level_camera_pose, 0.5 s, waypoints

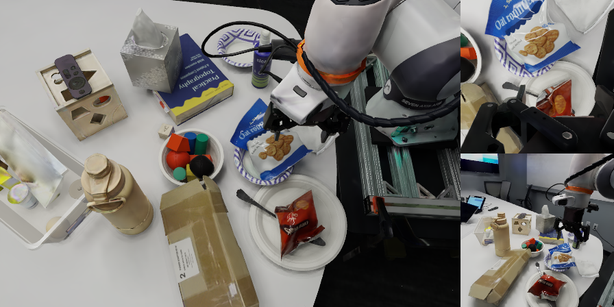R 141 587 337, -1 100 0, 100 1 -5, 89. Camera 776, 0 89 46, 100 -1 0
R535647334499600500600501495089

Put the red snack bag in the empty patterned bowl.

R538667302500600500598500518089
